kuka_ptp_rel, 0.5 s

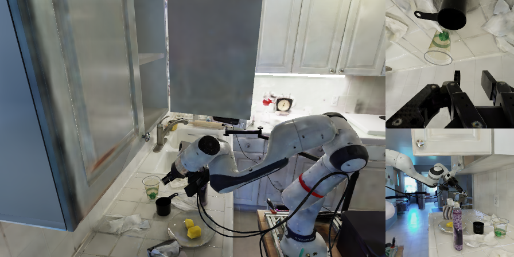R joints -57 -27 61 -127 -18 141 55, 594 7 255, 47 -52 -72, 64 76 -13, 28. Camera 473 861 820, 2 -93 -37, -100 -2 0

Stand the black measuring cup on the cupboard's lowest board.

PTP_REL {A1 -18.49, A2 0.33, A3 17.12, A4 1.93, A5 -4.83, A6 2.65, A7 12.39}
GRIP(28.0)
